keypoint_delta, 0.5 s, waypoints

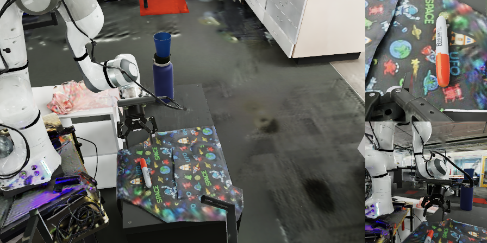R -164 882 864, 18 69 -70, -96 -3 -27, 87. Camera 952, 0 66 75, 100 1 0

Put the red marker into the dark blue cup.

R497505499510501508502509505
